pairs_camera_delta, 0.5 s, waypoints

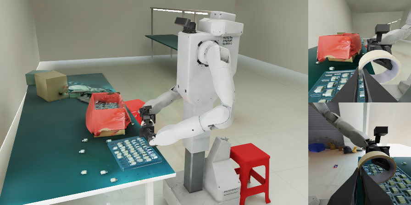R -11 147 1906, 33 33 -89, -94 12 -31, 8. L -78 162 1862, -34 -32 88, 94 -11 32, 9. Camera 951, 0 -94 -34

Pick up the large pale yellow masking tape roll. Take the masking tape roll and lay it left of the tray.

R: position x=+0 y=+0 z=+0 rotation rx=-0.2 ry=+0.1 rz=-0.1 grip=+33 | L: position x=+0 y=+2 z=+0 rotation rx=+0.2 ry=+0.0 rz=-0.4 grip=-9
